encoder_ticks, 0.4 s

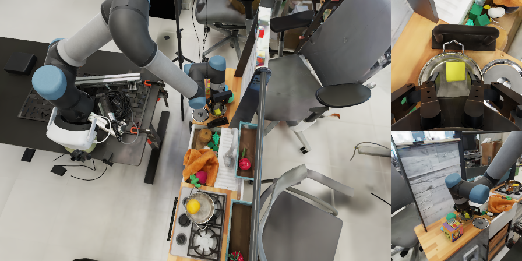R joints -167 -34 92 -151 -109 72, 645 207 144, 13 -31 -94, -86 -51 4, 42. Camera 638 -343 1190, -7 36 -93, 98 20 0
152,1660,3093,325,803,2865,42

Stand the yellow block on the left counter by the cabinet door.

150,1665,3090,325,803,2868,2
